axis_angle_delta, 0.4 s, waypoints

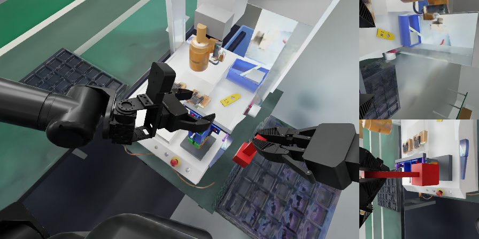R 324 -135 355, 27 63 -73, -92 39 -1, 10. L 432 -10 265, 62 -66 -43, -65 -74 19, 94. Camera 160 -9 711, 42 12 -90, 26 -96 0

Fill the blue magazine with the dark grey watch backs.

right position: 0.0 0.0 0.0; rotation: 0.34 0.12 -0.93 0.1; gripper: 0.0
left position: -3.4 -0.7 -5.5; rotation: 0.63 0.49 0.60 18.4
